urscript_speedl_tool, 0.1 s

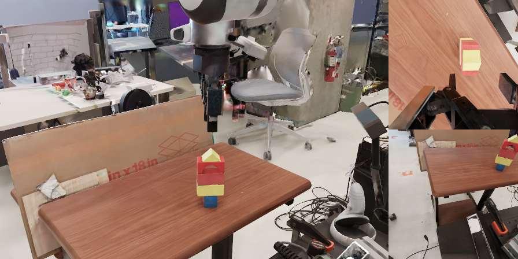R 35 279 744, 0 100 0, 7 0 -100, 59. Camera 484, 0 37 93, 100 0 0

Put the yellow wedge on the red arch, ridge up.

speedl(in_tool([-0.001, -0.001, -0.004, 0.00, 0.00, 0.00]), a=5)
rq_move(82)
